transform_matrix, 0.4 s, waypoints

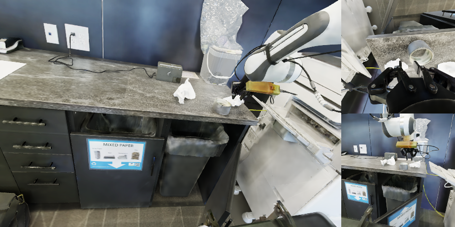R 709 -173 97, 39 -7 -92, 15 99 -1, 39. Camera 17 363 433, 81 -25 -53, -18 -97 19
matrix: -0.911 0.147 0.386 0.709 0.130 0.989 -0.069 -0.173 -0.392 -0.013 -0.920 0.097; gripper: 0.039

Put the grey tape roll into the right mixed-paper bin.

matrix: -0.911 0.148 0.385 0.701 0.131 0.989 -0.070 -0.156 -0.391 -0.013 -0.920 0.095; gripper: 0.051
